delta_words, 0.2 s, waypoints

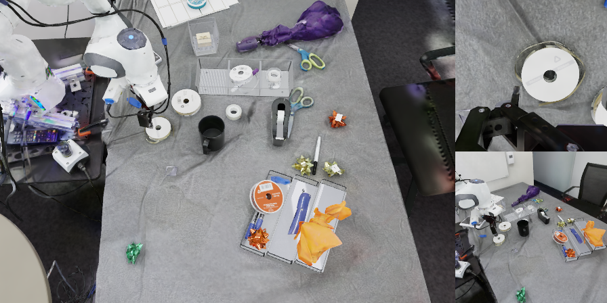R -237 1079 687, 0 100 -1, 24 1 97, 87. Camera 1161, 0 89 46, 100 0 0

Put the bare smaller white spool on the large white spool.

R right 2 down 25 near 9 tipaway 1 cw 2 open 1
